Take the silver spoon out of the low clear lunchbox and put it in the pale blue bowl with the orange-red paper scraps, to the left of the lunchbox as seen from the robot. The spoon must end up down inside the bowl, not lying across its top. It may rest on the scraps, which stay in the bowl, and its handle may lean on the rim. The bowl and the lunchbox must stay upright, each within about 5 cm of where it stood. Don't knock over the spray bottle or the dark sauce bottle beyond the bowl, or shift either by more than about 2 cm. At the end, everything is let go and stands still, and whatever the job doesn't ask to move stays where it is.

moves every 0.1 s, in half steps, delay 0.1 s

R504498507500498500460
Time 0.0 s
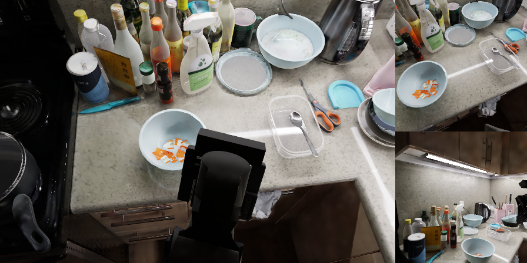C561 R513633299518563576597503475072

R506498513499498498460
R527496546499494496471
R544500575496488493492
R571512605494482490510
R585520619494478490500
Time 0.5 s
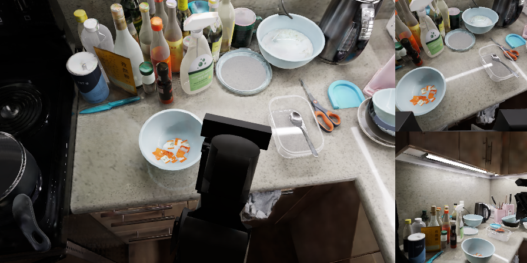C561 R517631307518562576597500477032

R595530621495476488500
R598534619497474487500
R600546609498472486500
R601556603499472487500
R604570592499472487500
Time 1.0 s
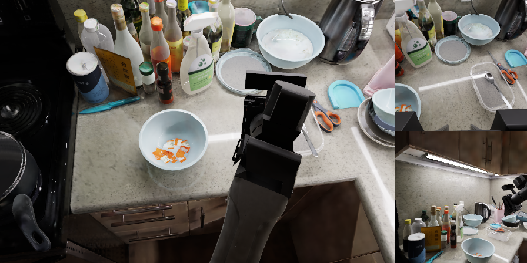C561 R538637330514563576599493488031

R607580587499472487500
R610590577501474486500
R611596570501474486500
R605600557502474487500
R602602549502476487500
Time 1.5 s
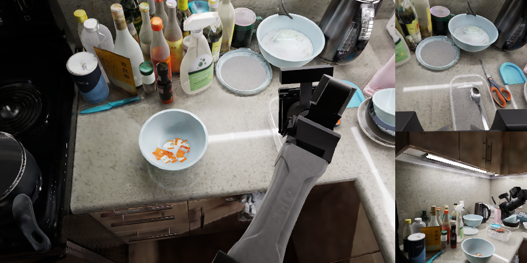C561 R561651346510561578599485500031

R583594534502478490500
R569586527502480490500
R544564517502484493500
R527548513502486496500
R511532509502490499500
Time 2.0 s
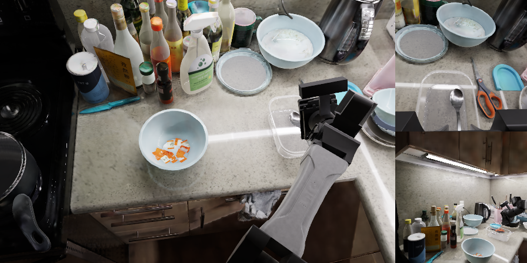C561 R577666352506560580597478508031

R505522509500492500500
R501524504
R501528502
R499536496494498505500
R499540496494498505500
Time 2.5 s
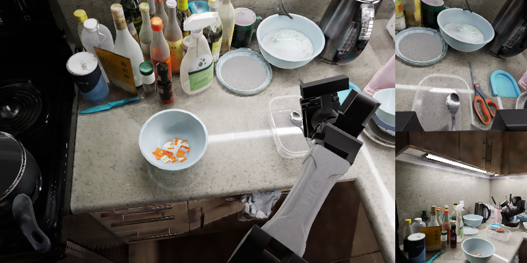C561 R578664353506557582596475511031

R499538496494498505500
R499534496494498505500
R499526496495500504500
R498514494
R499502496
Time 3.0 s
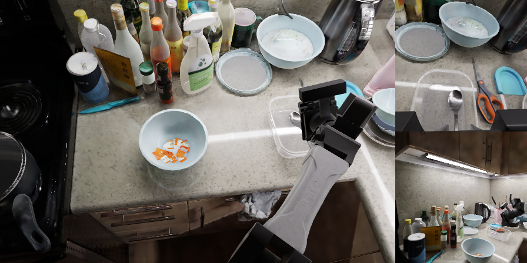C561 R578670353503559581597478512031

R499490498
R501480502
R501482502
R501482502
R501482502
R501482502
R501482502
R501484502
R503488503
R505494503502504499500
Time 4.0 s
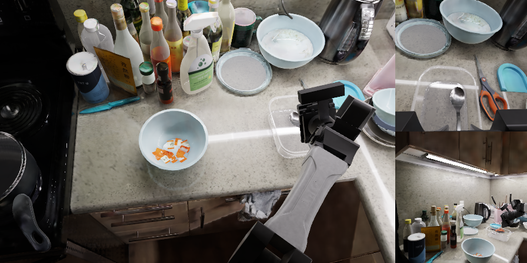C561 R578671353503560580597479513031

R508510503500508500500
R512524505498510501500
R512540505495512504500
R512552505494512505500
R510564505492510507500
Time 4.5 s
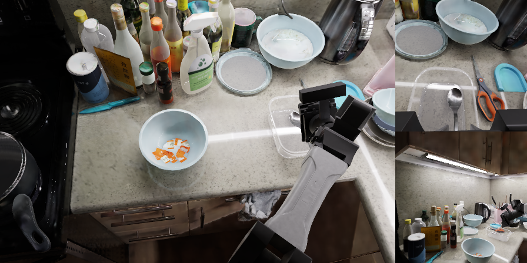C561 R579671353505559581597478510031

R508578503491508508500
R504590502487506509500
R502600499485506510500
R500600497485504510500
R500588497487504509500
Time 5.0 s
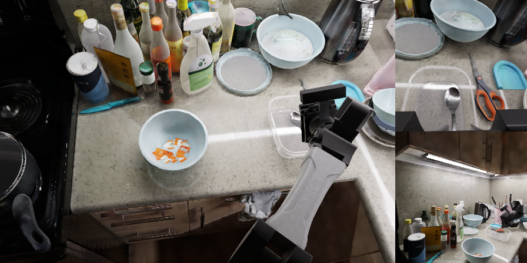C561 R581675354507560580597479507031

R499576498488504508500
R499570498488504508500
R499568498490504506500
R499566498490504506500
R499562498491504508500
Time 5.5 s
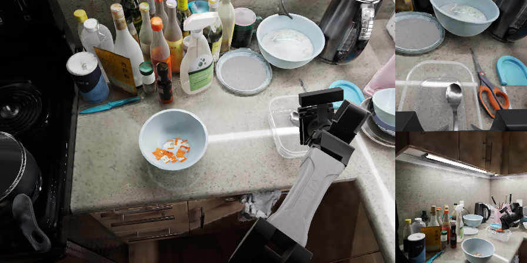C561 R581678354507561579598480507031

R500562497491504508500
R499560498490502506500
R497562500490502506500
R497554497490502506500
R499530496494502505500
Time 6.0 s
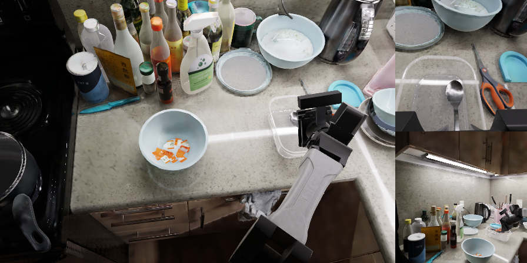C561 R581684354506563577598482507031

hold
R503478503
R501482502
R500488500
R497494497
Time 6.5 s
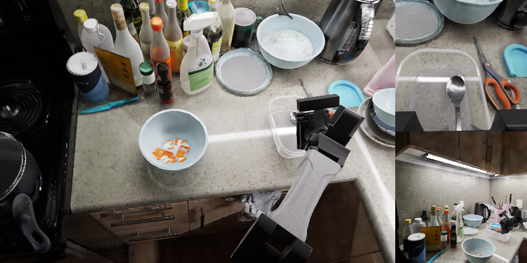C561 R581687353506565576598484506031

R499494498
R497494500
R497494500
R498492501
R500494500
R500494500502500499469
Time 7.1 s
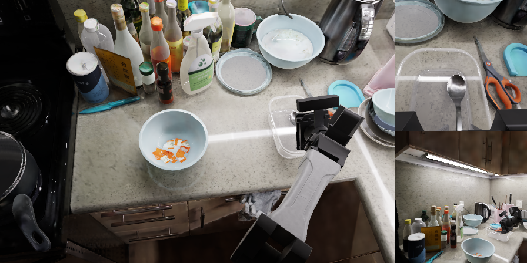C561 R581687353506565576599484506031

R500494500502500499469
R500494500502500499482
R500494500502500499492
R500494500502500499492
R500494500502500499492
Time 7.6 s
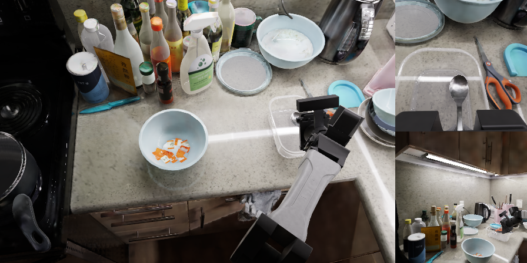C561 R581687353505565576598484507008

R501490502
R500486503
R497458505506500495492
R494432508509500492492
R477390510513500491492
R461354516518500487492
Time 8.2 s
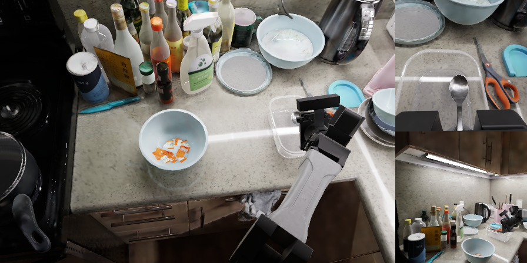C561 R580683353506564577598483506008

R424348519518498490492
R396354521515498492492
R371386520510498499492
R360414516505498503492
R354448503498500507492
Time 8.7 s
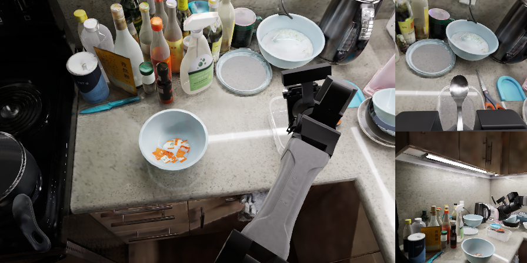C561 R559653355507555583597477507008

R354464494495502510492
R355478483494504511492
R353482474492506512492
R354494463491506511492
R357500458491506511492
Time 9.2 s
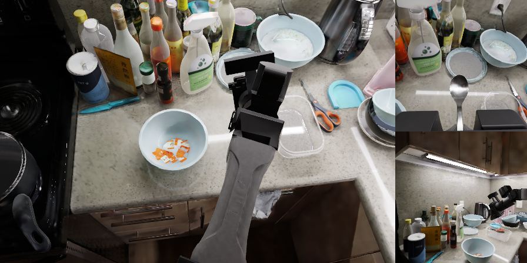C561 R530647352502559581598483510008

R362518448487506509492
R366528444485506510492
R381542442484508509492
R393550442482508507492
R421552449483510504492
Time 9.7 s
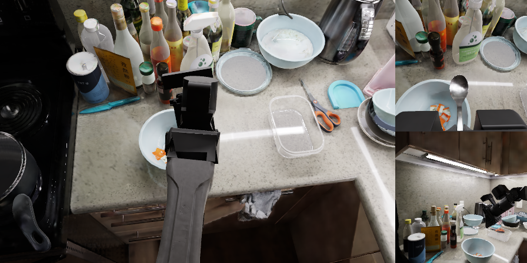C561 R500651340496567574599491514008

R442550461486510502492
R468538475489508499492
R483528486493508498492
R495512497497506500492
R497506500
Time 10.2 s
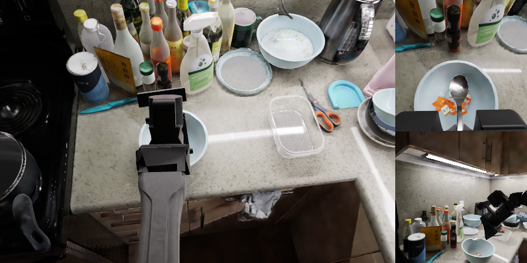C561 R489660332497574567599493512008

R498502504
R498502504
R498502504
R498502504
R497502503
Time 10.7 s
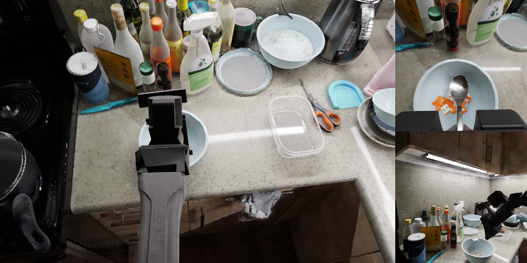C561 R489660332498574567599493510008

R497502503
R497502503
hold
hold
hold
hold
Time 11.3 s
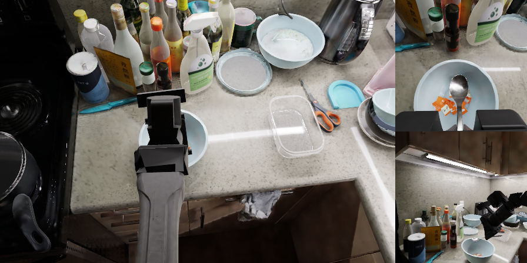C561 R489660332498574568599493510008

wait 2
R498508501
R500514503494500500492
R498534504490500501492
R498552507484500500492
R498570507479500500492
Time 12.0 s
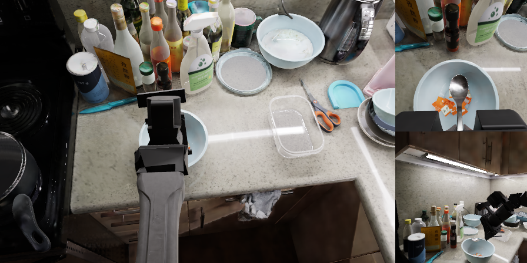C561 R489661332498574567599493510008

R498576507477500501492
R498566504480500501492
R498552504483500502492
R497540503487500501492
R497536503487500501492
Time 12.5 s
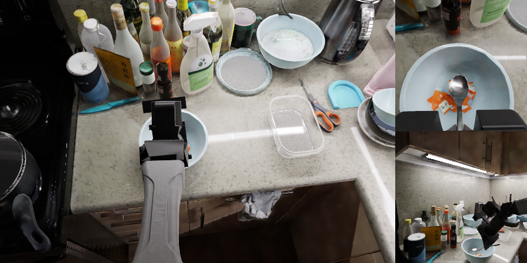C561 R489674332499582558599494511008

R498530501490498501492
R498528501490498501492
R498520501493498501492
R500516503493498501492
R498512501493498501492
